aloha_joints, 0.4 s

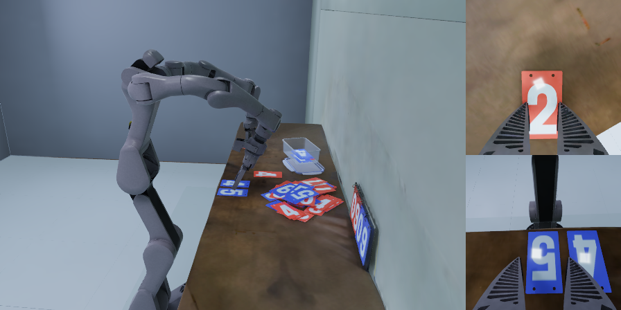R joints 27 1 -145 -53 39 57 65, 372 -20 49, -44 0 -90, 4 100 -1, 86. L joints -18 80 112 -70 -30 41 -59, 409 626 19, 0 0 -100, -54 -84 1, 55. Camera 535 -1768 830, -9 93 -34, 99 10 0
[-0.309, 1.400, 1.962, -1.223, -0.529, 0.718, -1.027, 0.46, 0.469, 0.014, -2.527, -0.927, 0.689, 0.990, 1.139, 0.72]

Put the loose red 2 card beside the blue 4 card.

[-0.310, 1.395, 1.961, -1.214, -0.526, 0.715, -1.034, 0.68, 0.520, -0.053, -2.562, -0.916, 0.948, 0.837, 1.216, 0.73]
